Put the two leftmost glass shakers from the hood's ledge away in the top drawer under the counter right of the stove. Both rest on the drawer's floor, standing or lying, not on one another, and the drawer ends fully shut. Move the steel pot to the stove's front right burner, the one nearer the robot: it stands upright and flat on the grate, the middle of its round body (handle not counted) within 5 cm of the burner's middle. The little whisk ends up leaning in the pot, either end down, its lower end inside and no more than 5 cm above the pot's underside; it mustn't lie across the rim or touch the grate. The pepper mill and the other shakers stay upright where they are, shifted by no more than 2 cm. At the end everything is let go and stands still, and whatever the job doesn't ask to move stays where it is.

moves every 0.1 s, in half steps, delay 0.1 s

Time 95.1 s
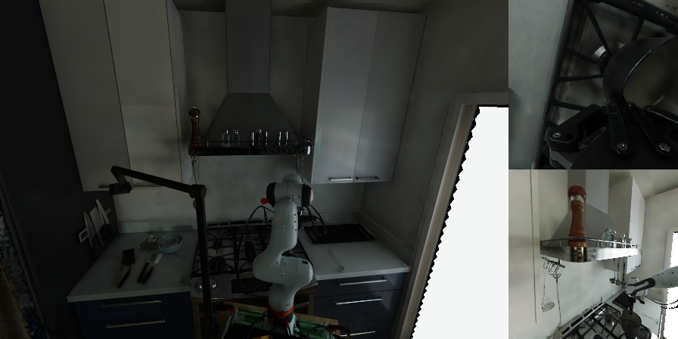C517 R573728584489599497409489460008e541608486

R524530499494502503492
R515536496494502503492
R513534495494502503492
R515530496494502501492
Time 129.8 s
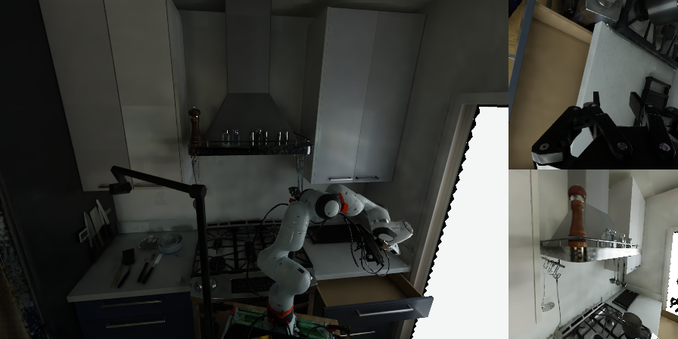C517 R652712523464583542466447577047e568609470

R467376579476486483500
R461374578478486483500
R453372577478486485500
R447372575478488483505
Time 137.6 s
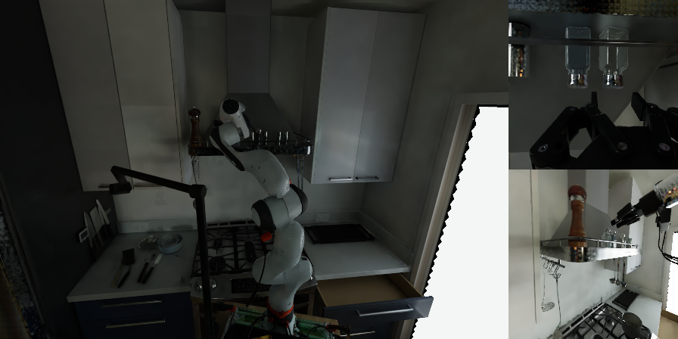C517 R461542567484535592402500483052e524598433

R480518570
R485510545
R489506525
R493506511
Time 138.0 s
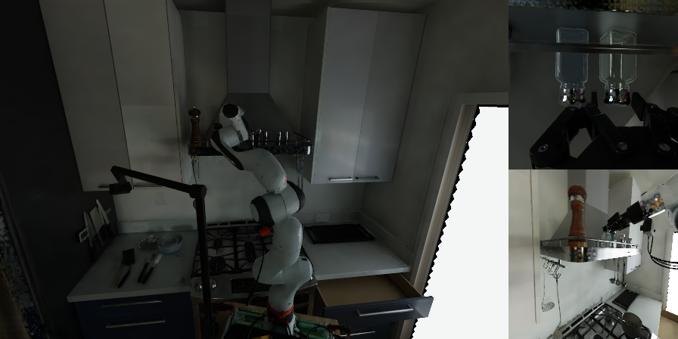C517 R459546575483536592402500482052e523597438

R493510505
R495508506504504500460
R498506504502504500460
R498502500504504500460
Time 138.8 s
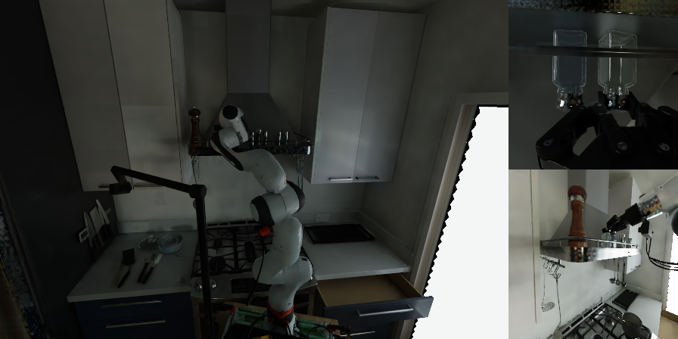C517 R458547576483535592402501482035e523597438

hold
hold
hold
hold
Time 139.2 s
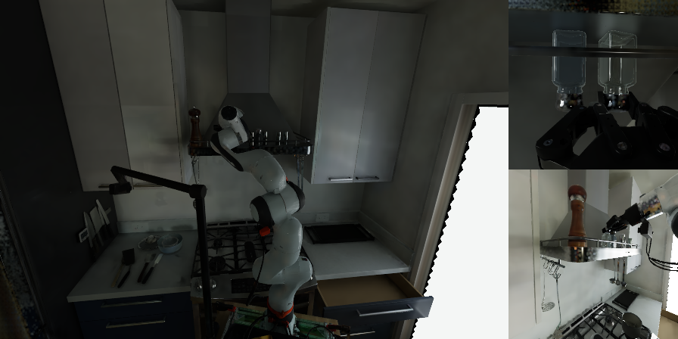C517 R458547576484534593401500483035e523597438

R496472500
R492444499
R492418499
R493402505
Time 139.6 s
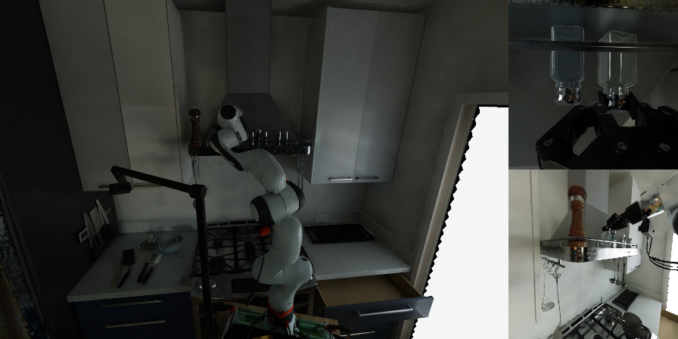C517 R457542574485533593401501483035e522597440

R499422512
R502448516
R506472519
R508486517
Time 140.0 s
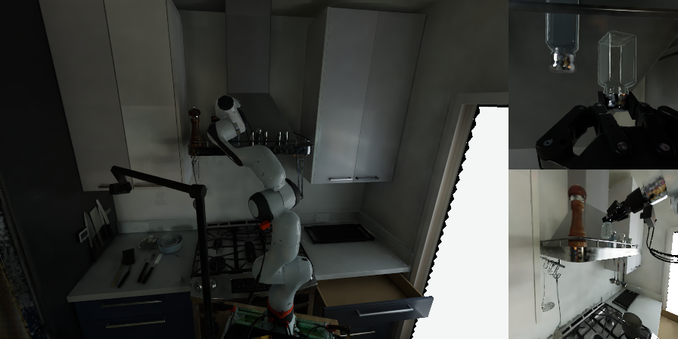C517 R456534574484533593401501483035e521597447

R509490513
R507492509
R507488505
R506486501
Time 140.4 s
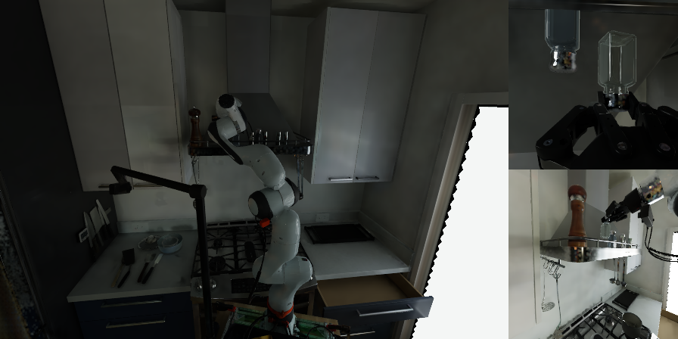C517 R456534576484535593401499484035e520597450

R504488498
R500494496
R498498496
hold
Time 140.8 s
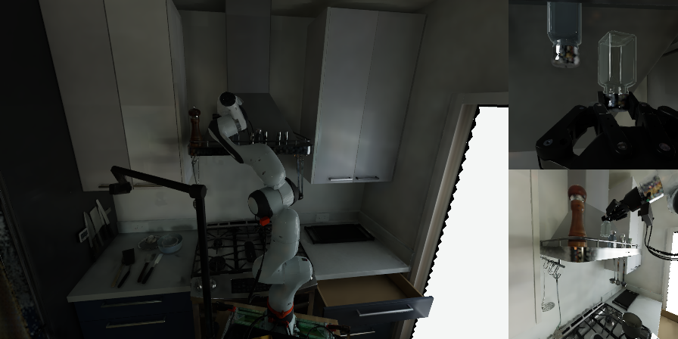C517 R457532576484534592401499483035e520597452

hold
hold
hold
hold
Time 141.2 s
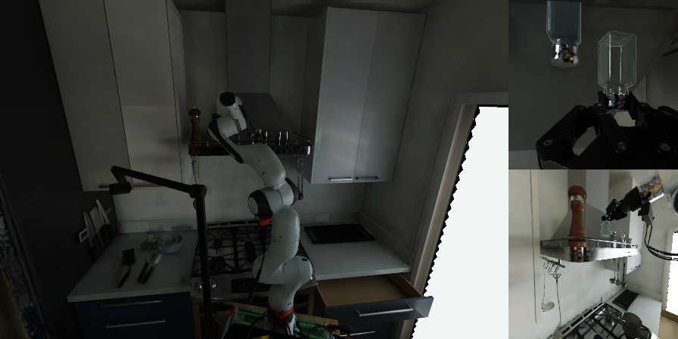C517 R457532576484534592401500483035e520597451

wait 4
R505504470
R511506441
R515506423
R521508404
R526510396
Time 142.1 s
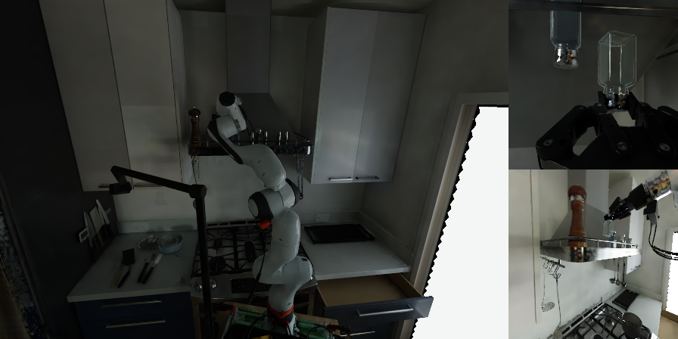C517 R457532569484535593401501483035e521597444

R526516396
R537530404498504504490
R548544411496508504490
R551550425493508505490
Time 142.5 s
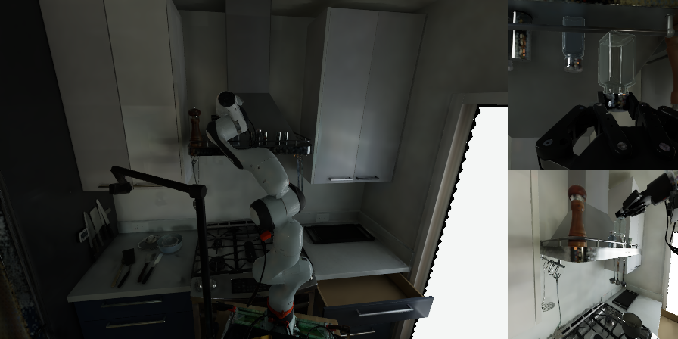C517 R461534555486534593401502485035e523598431

R560564450489512507490
R568576471487516511490
R570582488485518512490
R571584496485520512490
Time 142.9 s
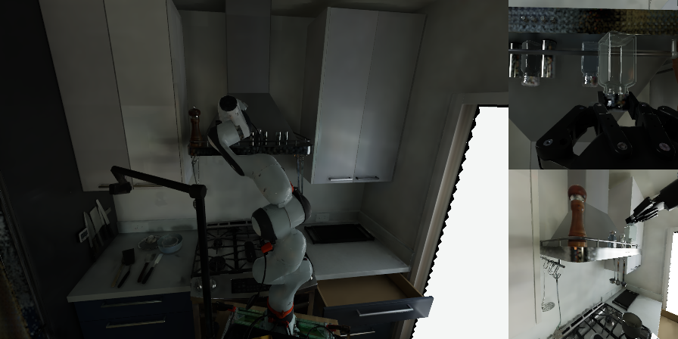C517 R470542549494539592400501493035e525601420

R571584496485520512490
R569580494486520513490
R571578492486522513490
R573578492486522513490
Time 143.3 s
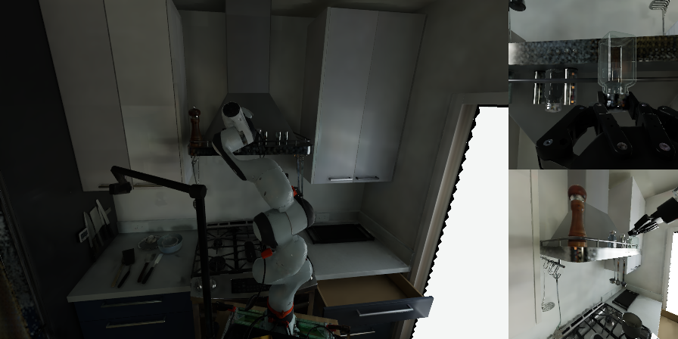C517 R479554550502546589400499502035e526603415

R573576492486522513490
R573576492486522513490
R571576492488522515490
R569574494488522515490
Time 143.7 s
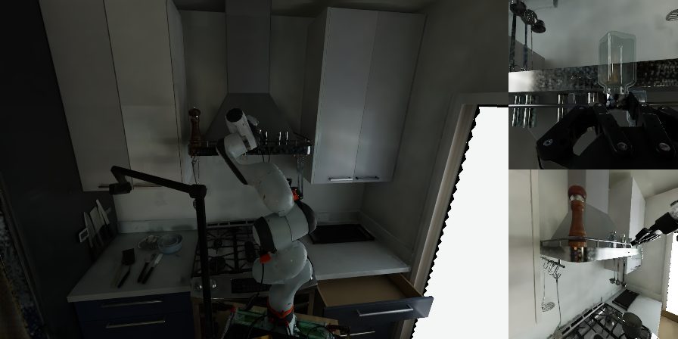C517 R490565551510552585401498514035e526604410

R569576494488522513490
R569576494486522513490
R567574494488522513490
R567574494488522513490
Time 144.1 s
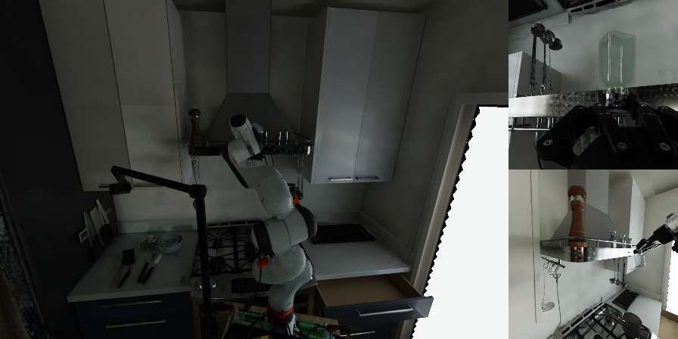C517 R500576551518558579403497524035e525606407

R567574492488522513490
R565572491488522513490
R565572491488522513490
R565572493488522513490
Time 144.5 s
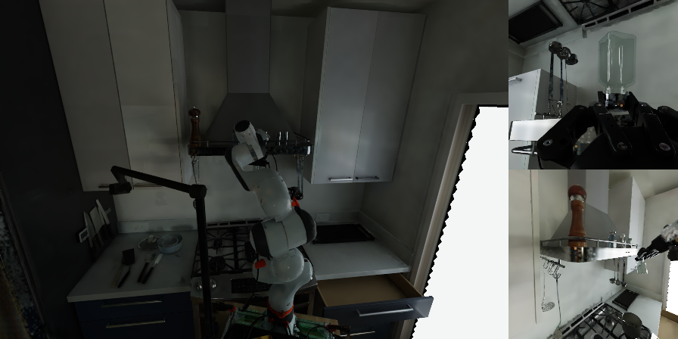C517 R510587551525564573406497535035e523607405

R565572493488522513490
R565572495489522511490
R565572495489522511490
R563570495489522511490
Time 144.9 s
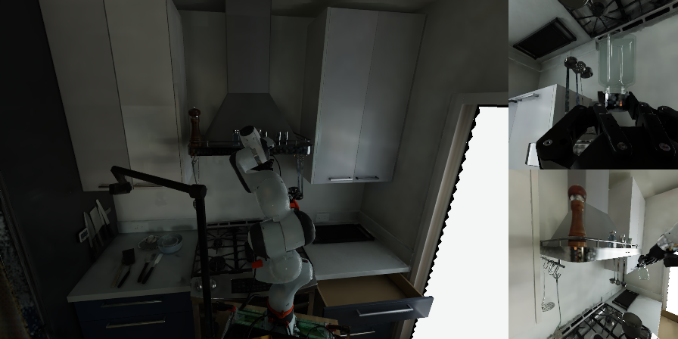C517 R520598552531570565410498544035e522608405

R565570493489522511490
R565570493489522511490
R563568495489522511490
R563570497489522509490
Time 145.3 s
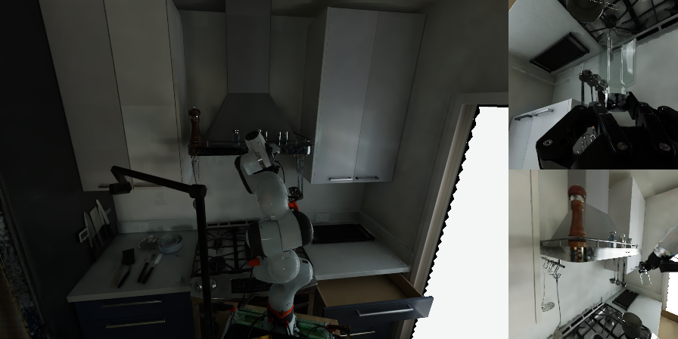C517 R530609551535575556415500553035e520608405

R563570499489524509490
R562570501489524509490
R564570503489524509490
R566570503489522507490
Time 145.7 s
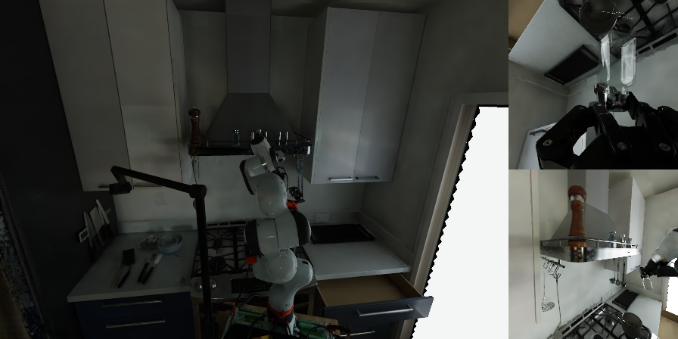C517 R539620551538580546421502562035e519607407

R566568503487522507490
R566568505487522507490
R566568505487522507490
R566568505487522505490
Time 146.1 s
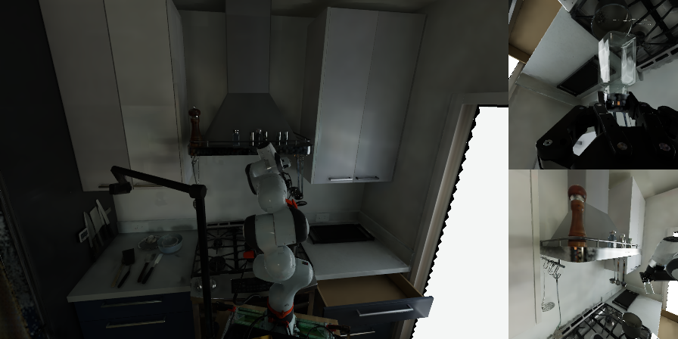C517 R549631551540584536427505568035e518605410

R566568505487524505490
R566568505487524505490
R564568507487522505490
R564568507487522505490
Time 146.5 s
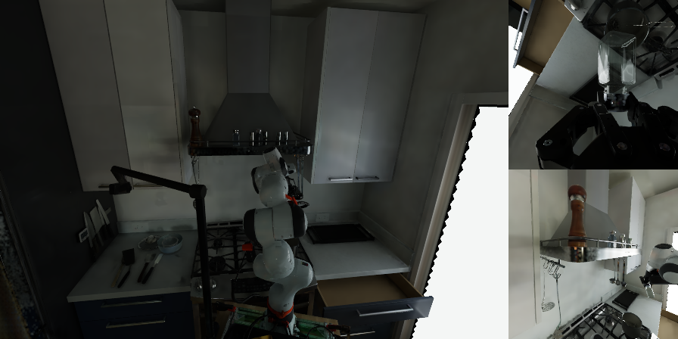C517 R559642551542587525434510575035e518603416

R566568507487522505490
R563568509487522505490
R566568507487522507490
R566570507487520507490
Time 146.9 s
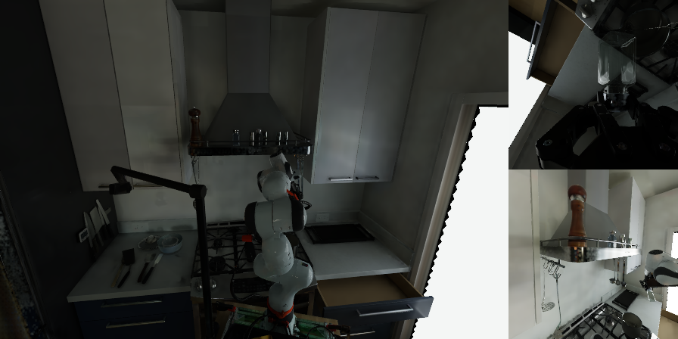C517 R568653551542590514441515579035e519600423

R564568507489520507490
R564568505491520507490
R566568505493518505490
R566566507493518505490
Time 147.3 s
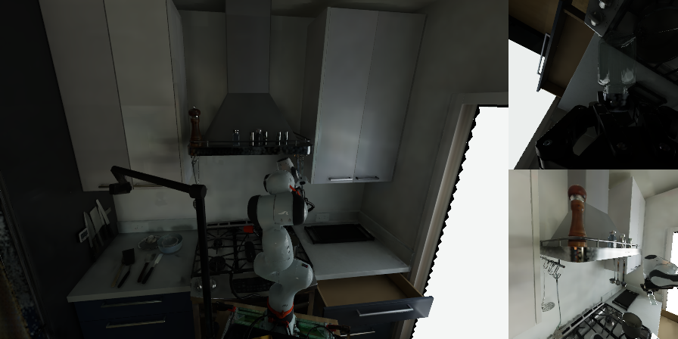C517 R578664549539592503448520583035e521598431

R566568507495516506490
R566570507497516508490
R566570507499516508490
R568572506499516508490
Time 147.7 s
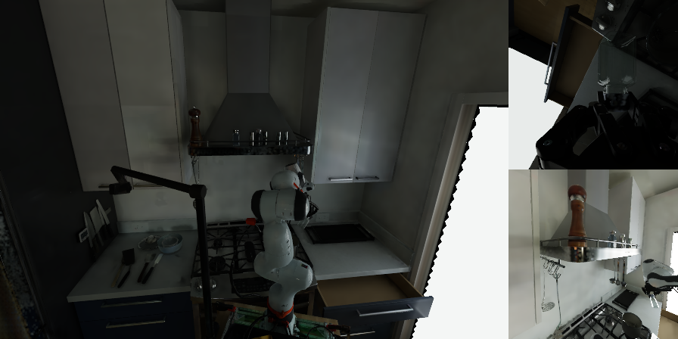C517 R587674547535594495453522585035e525597438

R568572504501516508490
R566572503501514508490
R566572503501514508490
R564572501501514510490
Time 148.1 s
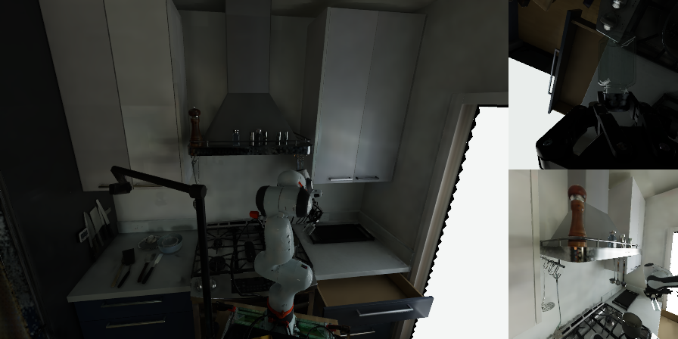C517 R597685545530595490458523588035e529596445

R564570501501512510490
R564570501503512510490
R564570501503512512490
R564570503505510513490
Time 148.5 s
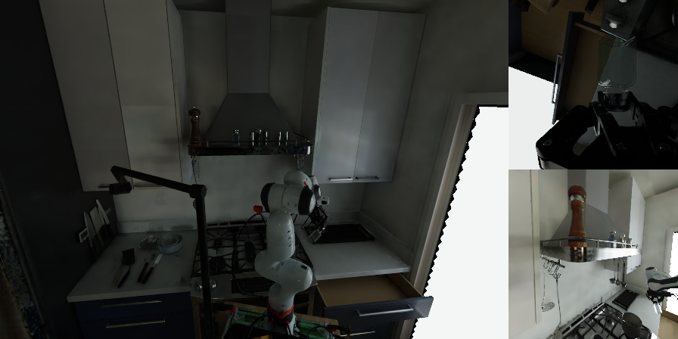C517 R607696542525596486463523590035e534597451

R564570503504510515490
R564570505506512517490
R564568505506512517490
R566568505506512515490
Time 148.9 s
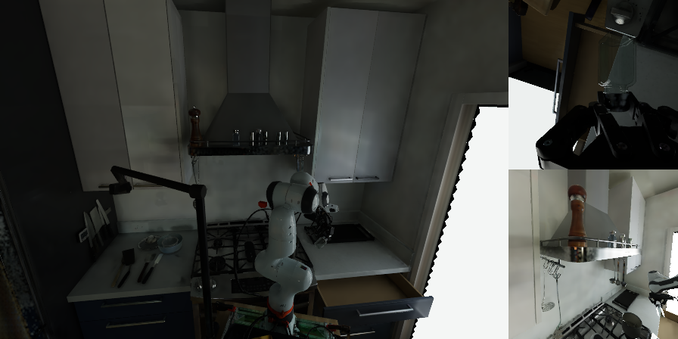C517 R616706539518597484467521592035e540598458

R568568506506510515490
R568568506506510515490
R570568504506510515490
R572570504506512515490
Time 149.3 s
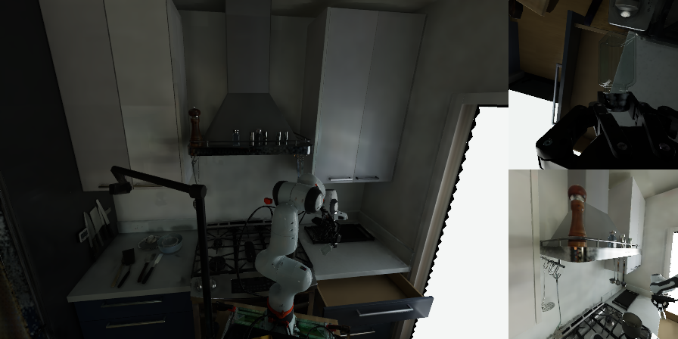C517 R625716536510598483470519593035e547600465

R572568504509512513490
R572570502509512513490
R572570500509510513490
R572568500509510513490
